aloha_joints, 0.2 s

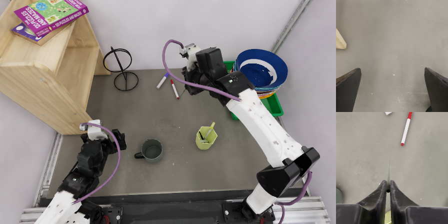R joints 28 104 113 -47 0 -1, 436 -77 285, 68 38 -63, 48 -88 -1, 4. L joints -22 48 25 -1 -18 -18, 293 239 144, 92 -2 -39, 5 -99 16, 86. Camera 12 7 834, 49 -1 -87, -3 -100 -1
[-0.384, 0.829, 0.431, -0.016, -0.322, -0.313, 1.00, 0.485, 1.818, 1.965, -0.814, 0.000, -0.011, 0.05]

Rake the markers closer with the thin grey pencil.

[-0.384, 0.829, 0.431, -0.016, -0.322, -0.313, 1.00, 0.478, 1.680, 1.989, -1.179, 0.024, 0.012, 0.00]
